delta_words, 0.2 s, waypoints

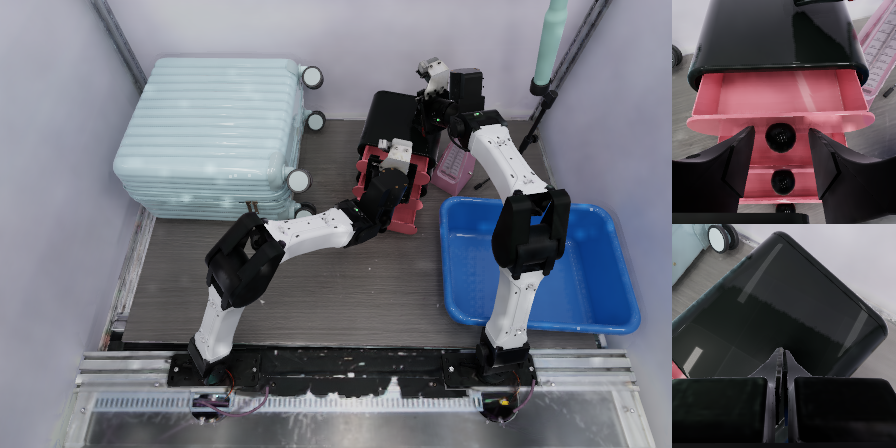R 183 748 724, -44 50 74, 87 2 50, 0. L 118 792 590, 27 26 93, 96 1 -29, 55. Camera 956, -2 87 50, 100 2 0

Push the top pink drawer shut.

R right 2 down 27 near 13 tipnear 5 tipright 1 L right 8 down 3 away 27 ccw 1 close 1
